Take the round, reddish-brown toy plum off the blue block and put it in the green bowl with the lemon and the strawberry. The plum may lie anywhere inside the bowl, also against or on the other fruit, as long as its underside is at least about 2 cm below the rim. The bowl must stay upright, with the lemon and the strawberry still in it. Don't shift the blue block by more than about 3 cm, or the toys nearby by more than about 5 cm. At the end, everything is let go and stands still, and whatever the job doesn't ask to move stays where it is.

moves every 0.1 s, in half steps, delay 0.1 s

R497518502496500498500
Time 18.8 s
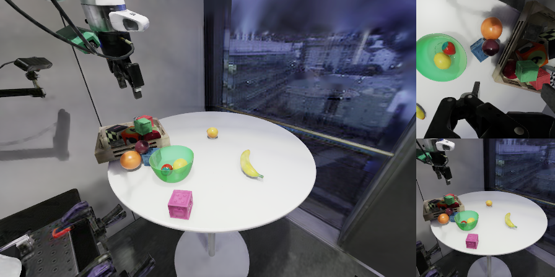C529 R437532379494597524427479565087e369443272

R494536505492500499500
R492560509488502497500
R495566509486502496500
R497544505492500496500
R497544505492500496500
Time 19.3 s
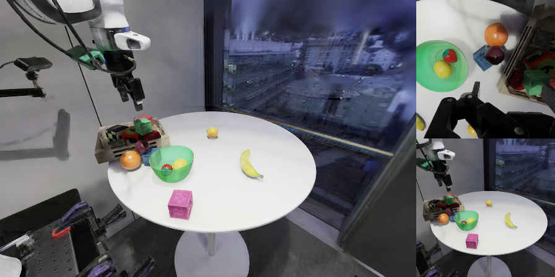C529 R435545381496599515427487567087e372442278

R495552504488502497500
R493560508486502496500
R500548510492500496500
R501534502492500496500
R498534501493502498500
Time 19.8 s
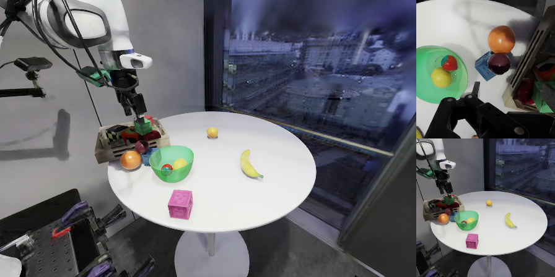C529 R434557381498600505427495568087e376442286

R499526506496502498500
R502518503496500498500
R502516499
R500516503496500498500
R501514502
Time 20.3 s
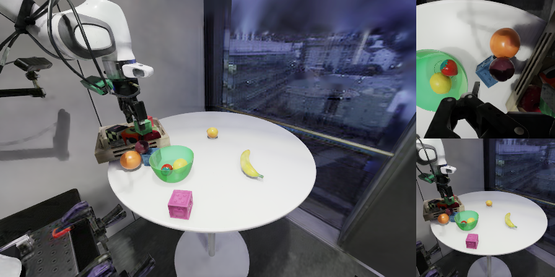C529 R434563382499600501427498569087e379442290

R501512502496500498500
R501512502
R501514502
R501510502
R501504502
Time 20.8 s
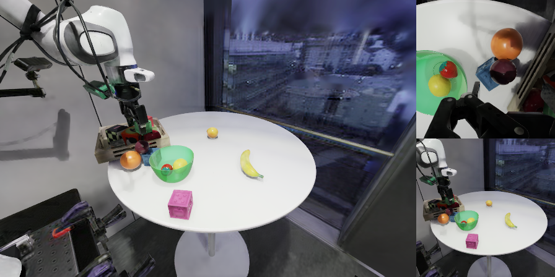C529 R434567382500600499427500569087e381442292

hold
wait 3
R503520500
R503540500
R503554500
R501548502
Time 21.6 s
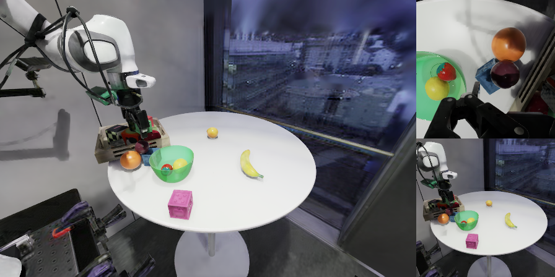C529 R434572382500600499427500569087e383443295

R501536502
R501524502
R503520500
R500518500
R500520500
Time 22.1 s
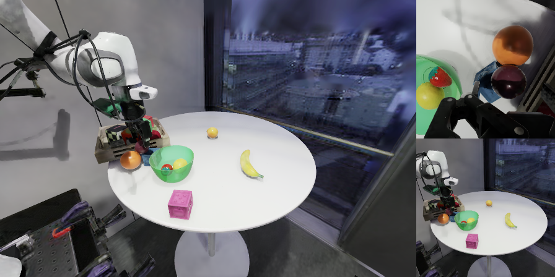C529 R434580382500600499427500569087e387444300

R500518500
R500514500
R500512500
R500514500
R500512500
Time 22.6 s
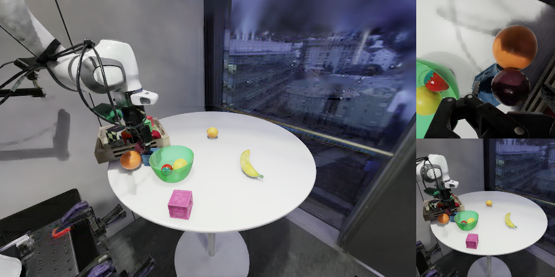C529 R434584382500600499427500569087e389445302

R500506500
hold
hold
hold
R502500499502500499460
R502500499501500502460
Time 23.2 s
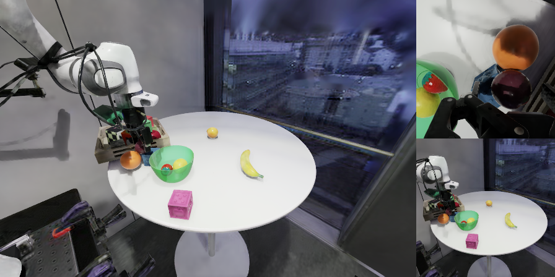C529 R434585382500600500427500569084e389445303

R502500499500500500460
R500500500500500500460
R498500501500500500460
R497500500500500500460
R500500500500500500460
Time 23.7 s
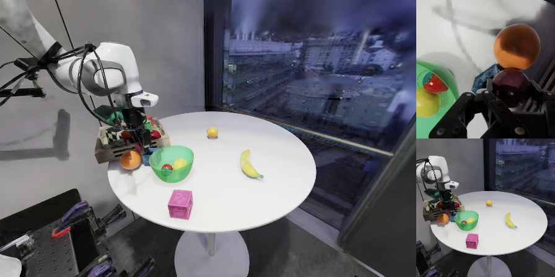C529 R434585382500600500427500569054e389445302

R500500500500500500460
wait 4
R500484500
R500468500
R502442496500496500490
R505432493501492502490
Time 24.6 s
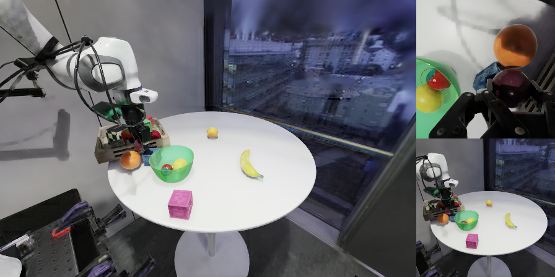C529 R435580382501600500427500568054e387444300

R525426477501480502490
R541426462498470501490
R554454452498472501490
R554480455500476500490
R549500459500478500490
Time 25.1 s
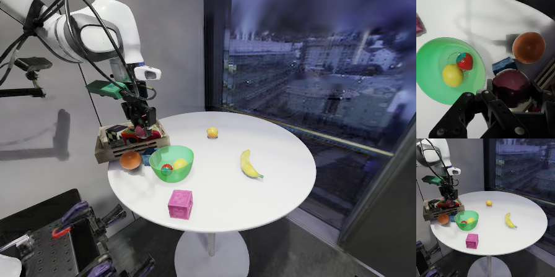C529 R445564373500600500414500550054e381442289

R551502458500478500490
R552504456500478500490
R547506460500480500490
R541510468500482500490
R534512476500486500490
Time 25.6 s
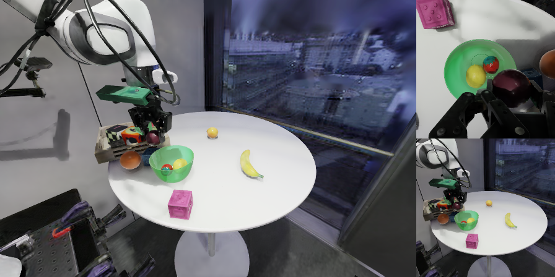C529 R456565363499600500406499533054e383442288

R533510477500488500490
R523506484500492500490
R517506489500494497490
R515508490500494497490
R516510488500494500490
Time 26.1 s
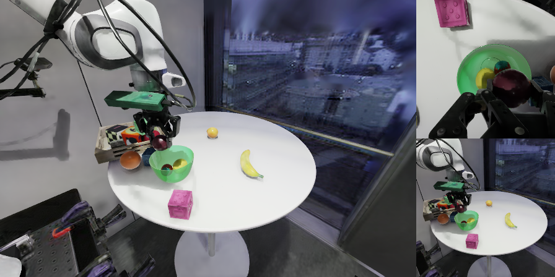C529 R462567358500600501403500526054e385442289

R514506489
R512504493500496500490
R512504493
R512508493
R512506493
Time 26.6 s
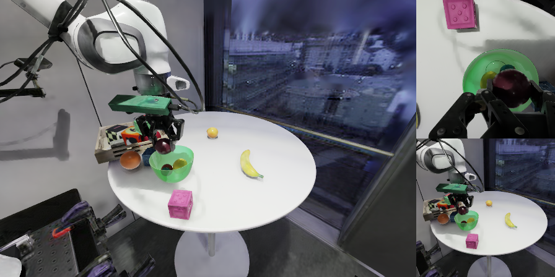C529 R464568356499600501403499524054e386442289

R506504498
hold
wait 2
R503516500
R504532502
R502554503
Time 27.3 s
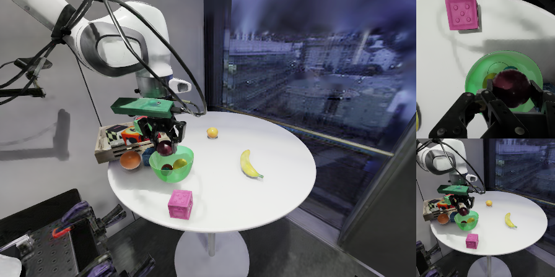C529 R465572356499600500403499523054e388443291

R502558503
R501540504
R500530503
R500524503
R498530501
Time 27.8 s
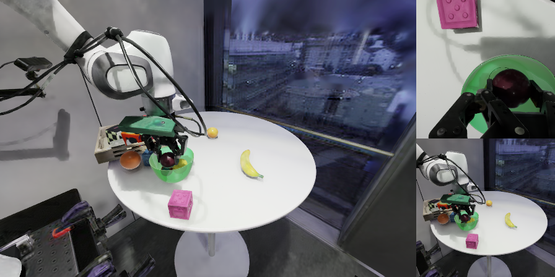C529 R466582356500600500403500523054e394444297

R500524503
R500516503
R500514503
R500516500
R498516501
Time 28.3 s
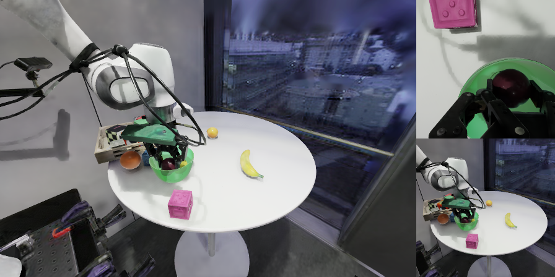C529 R466588356500600500403500523054e397446300

R498510501
R500508503
R500508503
R500508503
R500504503
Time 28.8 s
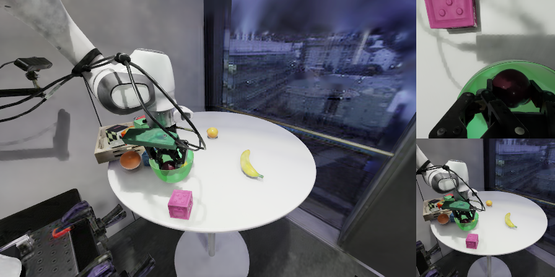C529 R466590356500600500403500523054e398446301

R500500500
hold
hold
R500498500499500498514
R500498500499500498511
R500496500500500500511
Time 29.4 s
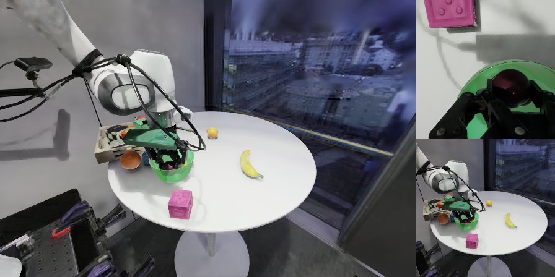C529 R466590356500600500403500523060e398446301

R499496498500500500505
R499482498
R499470498
R499452498
R502442499
